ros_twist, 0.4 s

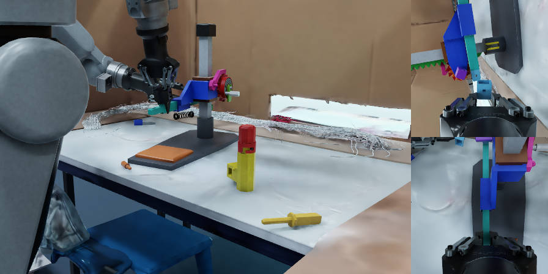R 370 46 101, 24 8 -97, 29 -96 0, 12. L 560 168 102, 39 -90 -20, 9 26 -96, 27. Camera -270 -672 272, 71 66 -24, 68 -73 1

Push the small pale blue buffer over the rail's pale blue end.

right_twist: {linear: {x: 0.000, y: 0.000, z: 0.000}, angular: {x: 0.00, y: 0.00, z: 0.00}}
right_gripper: {position: 0.000}
left_twist: {linear: {x: 0.070, y: -0.114, z: 0.006}, angular: {x: -0.63, y: 0.16, z: 0.36}}
left_gripper: {position: 0.000}
